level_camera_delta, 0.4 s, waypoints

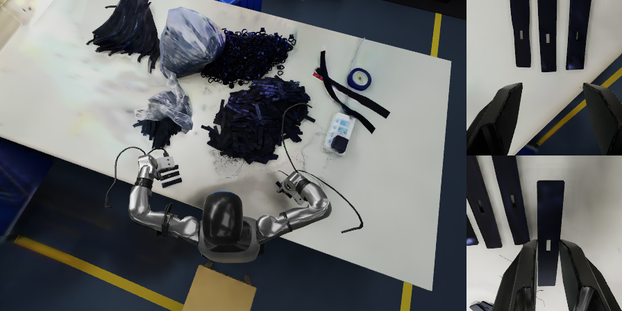R 225 1087 202, -2 100 -1, -74 -2 -67, 16. L -344 1037 271, 1 100 0, 30 -1 -96, 50. Camera 1133, -1 95 32, 100 1 0

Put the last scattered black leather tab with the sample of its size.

R544524496499488498513 L500499499499501501501
